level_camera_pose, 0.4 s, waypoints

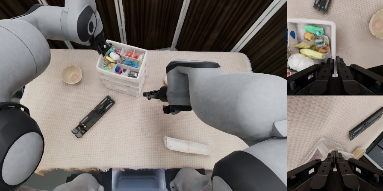R 18 734 296, -71 65 26, -68 -56 -47, 1. L -198 619 466, 1 100 1, -95 0 31, 5. Camera 842, 0 93 37, 100 -1 0
R504684324429565526432444453001 L450655366501600501405500531005

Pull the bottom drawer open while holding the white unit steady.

R508687330428566519447464423000 L451657368500600499405500532000
